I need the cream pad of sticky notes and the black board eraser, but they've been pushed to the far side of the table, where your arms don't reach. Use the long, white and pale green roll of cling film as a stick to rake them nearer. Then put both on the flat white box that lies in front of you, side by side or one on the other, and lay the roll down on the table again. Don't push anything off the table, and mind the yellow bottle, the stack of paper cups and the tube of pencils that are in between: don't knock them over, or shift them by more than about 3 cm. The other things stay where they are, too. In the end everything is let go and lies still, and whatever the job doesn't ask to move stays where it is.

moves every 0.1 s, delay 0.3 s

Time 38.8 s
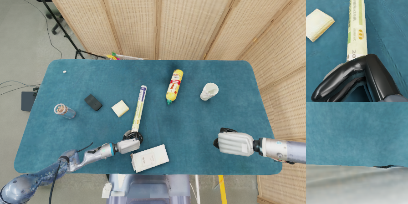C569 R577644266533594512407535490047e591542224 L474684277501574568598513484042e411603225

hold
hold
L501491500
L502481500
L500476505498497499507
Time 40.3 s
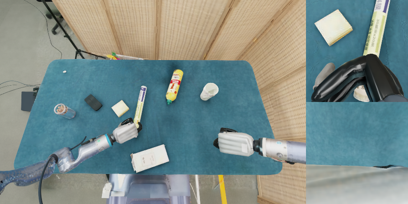C569 R577644266533594512407535490047e591542224 L469672287493588547599502512081e401590228

L487505518489485495505
L487507519489486495500
L488508519489486495500
L494504511494492497500
L495504509494493497500
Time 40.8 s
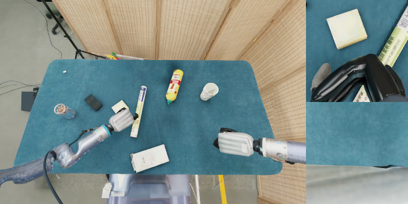C569 R577644266533594512407535490047e591542224 L463673295492596528593497536093e400588228

L494506510492491496500
L493505512493491497500
L497503506496495499500
L498502505497496499500
L498503505496496498500
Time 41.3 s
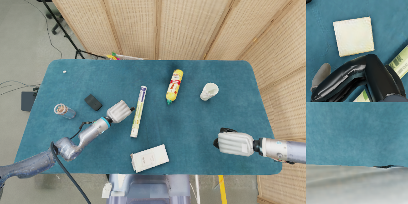C569 R577644266533594512407535490047e591542224 L458676303496599511584498554093e403588230

L496503506497495498500
L496502506497496498500
L497503505496496498500
L496503506497496500500
L498502503498497499500
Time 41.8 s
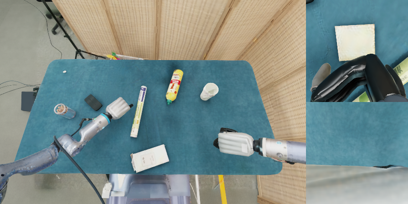C569 R577644266533594512407535490047e591542224 L456677306499600504579499561093e404589231

hold
hold
hold
hold
L496505506
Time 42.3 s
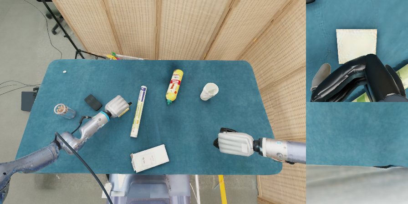C569 R577644266533594512407535490047e591542224 L455678308500600500576500565093e405589232

L491511511
L491514511
L494516509
L497513505
L500508501
L502504499500500500460
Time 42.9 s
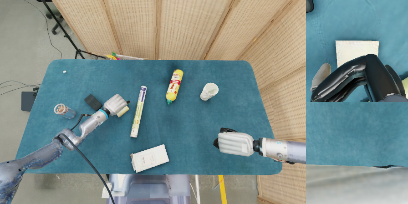C569 R577644266533594512407535490047e591542224 L451683312501600500575499566093e410591234

L501501500500500500460
L501500500499500500485
L500500500500500500485
L499500500500500500485
L499492500
